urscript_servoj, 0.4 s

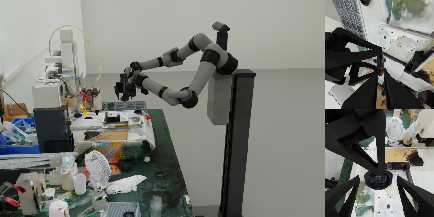R joints -39 49 -37 -88 29 5 -70, 513 -118 308, 1 82 -57, 100 -3 -2, 71. L joints -34 21 -37 -104 -61 -34 -58, 514 -94 323, 38 -53 -76, 0 82 -58, 11. Camera 496 1797 933, -10 -93 -34, -99 11 0
servoj([-0.6868, 0.8498, -0.6409, -1.5354, 0.5010, 0.0947, -1.2177]) # right
rq_move(53) # right
servoj([-0.5937, 0.3658, -0.6414, -1.8084, -1.0685, -0.5899, -1.0155]) # left
rq_move(224) # left

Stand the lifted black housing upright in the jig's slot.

servoj([-0.7084, 0.9512, -0.5893, -1.5274, 0.5573, 0.0659, -1.3089]) # right
rq_move(50) # right
servoj([-0.7422, 0.2919, -0.6583, -1.6262, -1.0617, -0.6815, -1.1583]) # left
rq_move(255) # left
